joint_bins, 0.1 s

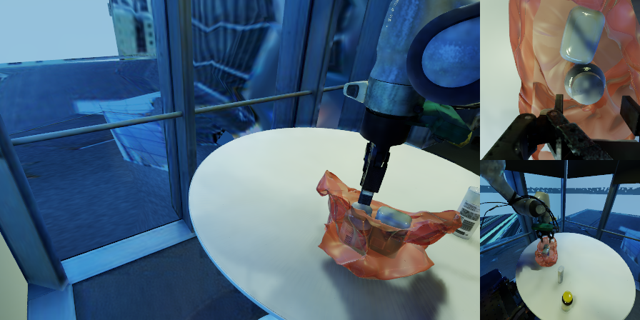R joints 8 16 2 -124 0 138 -24, 555 99 137, -1 0 -100, -58 82 0, 62. Camera 299 555 448, 74 -47 -48, -52 -85 4

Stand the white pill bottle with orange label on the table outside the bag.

128 130 128 128 128 130 128 179
